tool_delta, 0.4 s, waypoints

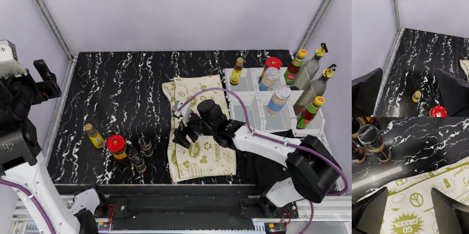R -9 833 427, -81 51 30, 36 1 93, 70. L -372 491 409, -21 20 96, 98 -1 21, 86. Camera 953, -2 86 51, 100 2 0

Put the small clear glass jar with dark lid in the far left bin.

R548440560533500479496 L500500500500500500500
